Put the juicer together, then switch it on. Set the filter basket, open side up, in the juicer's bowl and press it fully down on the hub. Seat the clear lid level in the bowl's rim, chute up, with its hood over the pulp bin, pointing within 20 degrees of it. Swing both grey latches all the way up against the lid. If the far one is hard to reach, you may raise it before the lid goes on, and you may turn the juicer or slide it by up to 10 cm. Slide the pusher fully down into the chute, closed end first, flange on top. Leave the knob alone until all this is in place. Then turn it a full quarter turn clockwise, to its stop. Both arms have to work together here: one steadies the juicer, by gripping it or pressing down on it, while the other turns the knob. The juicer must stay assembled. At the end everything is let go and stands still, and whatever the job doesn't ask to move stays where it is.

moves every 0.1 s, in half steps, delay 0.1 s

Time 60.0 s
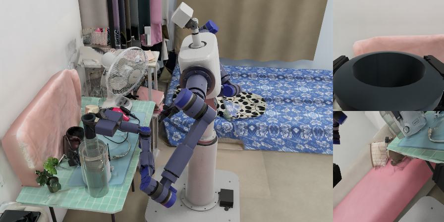C534 R498809682454513412436564543082e603772707 L407745597403493524524501597062e489754493 E500554

R412494457503496508500e449546526
R375486434505492509500e423564538
R349470416508490513500e394574549
R339454399515490518500e371572556
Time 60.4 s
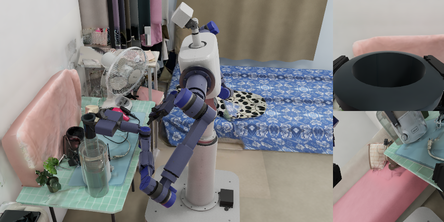C534 R478807671456513411432560542082e591782713 L407745598403493525525501597062e489754493 E500554

R339438387520492523500e354562563
R350426382523494529500e338548566
R367420383526494534500e330530567
R388420390526496538500e330510565
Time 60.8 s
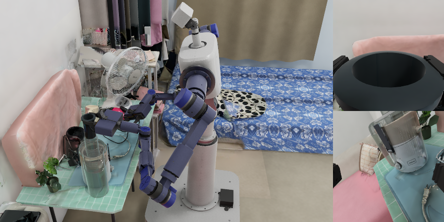C534 R445794647458519411421541546082e561793725 L407745598403493525525501597062e489754493 E500554

R410424403524498539500e339492559
R431436418522498537500e358480552
R448448437517498534500e383472542
R465464457514498526500e414474534
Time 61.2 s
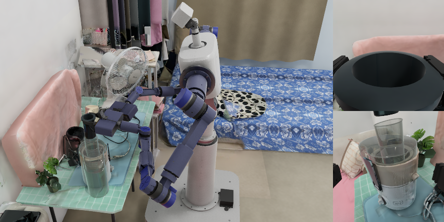C534 R427779628454521414414512549082e530792737 L407745598403493525525501597062e489754493 E500554

R482480476509500517500e450484520
R493494491503500508500e483494509
hold
hold
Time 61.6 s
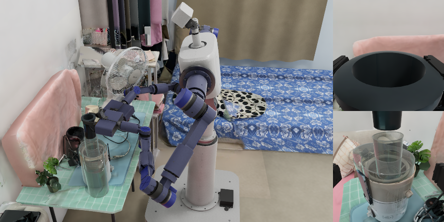C534 R424776623452521415413500549082e520789741 L407745598403493524524501597062e489754493 E500554

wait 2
L500504500
L500506502
L500506502
L500506502
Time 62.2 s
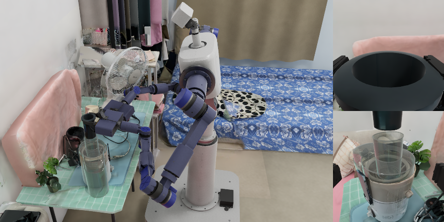C534 R424776623452521415413500549082e520789741 L407745598403492524525501597062e489754493 E500554

L500506502
L500506502
L500506500
L500506500
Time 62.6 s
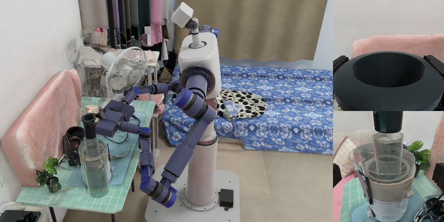C534 R424776623452521415413500549082e520789741 L407746598403492525525501597062e489755494 E500554

L500508500
L500508500
L500506502
L500504502
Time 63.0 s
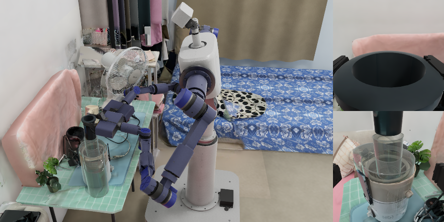C534 R424776623452521415413500549082e520789741 L407748598403492524524501597062e489755494 E500554

L500506500
L500508500
L500508500
L500506500
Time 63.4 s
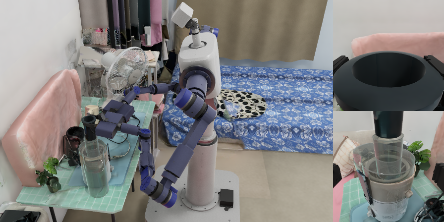C534 R424776623452521415413500549082e520789741 L407749598403492524524501597062e489755494 E500554

L500506500
L500506500
hold
hold
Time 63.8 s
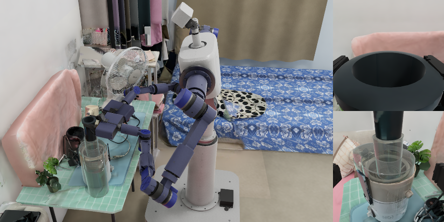C534 R424776623452521415413500549082e520789741 L407750598403492524524501597062e490756494 E500554

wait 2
L498530498e504506501
L494594499e509518509
L500642500e515528516
L508620501e512526514
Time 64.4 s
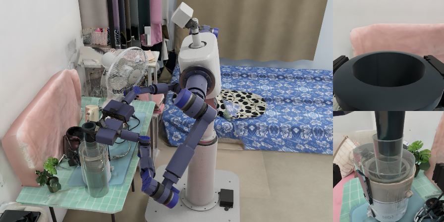C534 R424776623452521415413500549082e520789741 L406763598403492524525500597062e491757495 E500554

L506554501e505512507
L502512502
hold
hold
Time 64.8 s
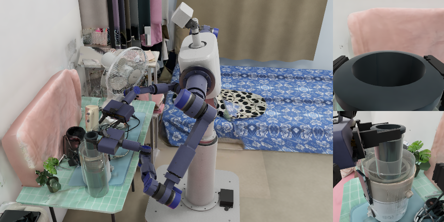C534 R424776623452521415413500549082e520789741 L407773598403492524524501597062e492760497 E500554

hold
L500500500500500500520
L500498500500500500520
L500498500500500500512
hold
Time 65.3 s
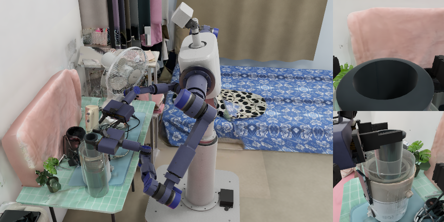C534 R424776623452521415413500549082e520789741 L407773598403492525525501597081e492760497 E500554

hold
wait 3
L520502497500498498500e508506501
L568506492499492494500e528518500
L616508480498486488500e550528498
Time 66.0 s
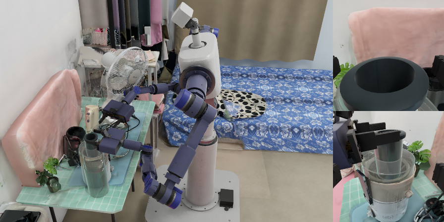C534 R424776623452521415413500549082e520789741 L410773598403493523523501597081e494761496 E500554

L637508469497484482500e564530496
L621506461497484478500e564526494
L578502468499488484500e544516497
L532502485501494494500e520506499
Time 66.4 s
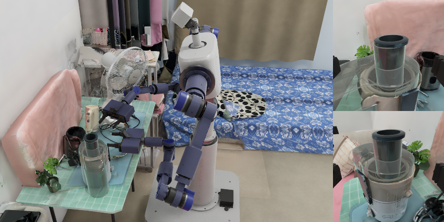C534 R424776624452521415413500549082e520789741 L435774592401505513513501599081e504766496 E500554

L508502497
hold
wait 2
L499512504500498498500e503508508
L492542513501494494500e508530529
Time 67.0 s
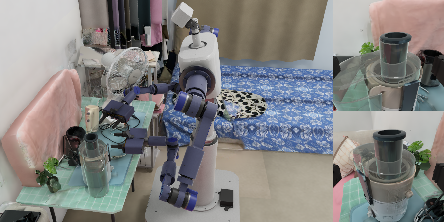C534 R424776623452521415413500549082e520789741 L437774591401506510510500599081e507768497 E500554

L484580527502488490500e519556558
L483612537502480484500e531574584
L490636542503476477500e545582606
L501648544504474471500e556578615
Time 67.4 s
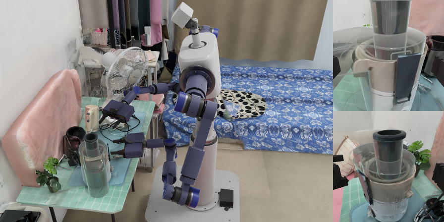C534 R424776623452521415413500549082e520789740 L434793596401515499499499600081e511779510 E500554

L514648540503472469500e563566618
L528634536503474469500e561552610
L533606529502478475500e552534589
L525566520502486484500e533518556
